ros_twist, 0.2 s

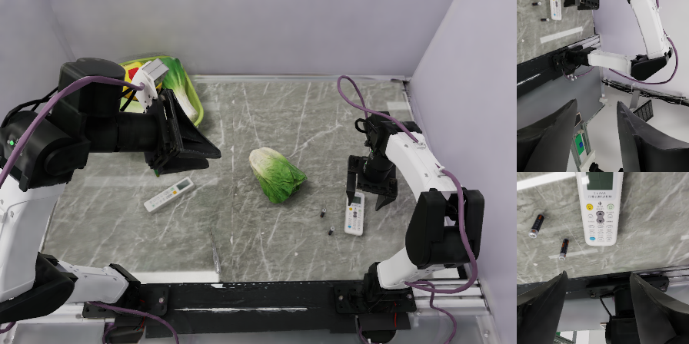R 225 -292 116, -1 -1 -100, -20 -98 1, 69. L 137 77 471, 33 -81 -49, -8 -54 84, 43. Camera -186 11 961, 51 -3 -86, -2 -100 3

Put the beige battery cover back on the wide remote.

right_twist: {linear: {x: 0.006, y: 0.001, z: 0.003}, angular: {x: 0.00, y: -0.06, z: 0.00}}
right_gripper: {position: 0.069}
left_twist: {linear: {x: 0.000, y: 0.000, z: 0.000}, angular: {x: 0.00, y: 0.00, z: 0.00}}
left_gripper: {position: 0.043}
